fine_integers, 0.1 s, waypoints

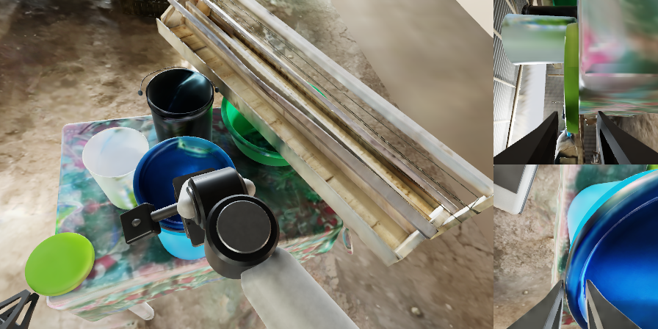R 431 -6 243, 11 8 -99, 89 44 13, 19. L 326 344 1, 91 -42 0, 0 0 -100, 34. Base. Camera 239 -44 711, 56 -5 -83, 6 -99 11
43119,-607,24260,16241,26265,1925,1881,32608,34417,75,-9713,15215,-15267,3361,0,0,0

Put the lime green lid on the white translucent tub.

43066,-528,23419,16122,26216,1436,251,33308,34128,178,-9586,15312,-15228,3104,0,0,4
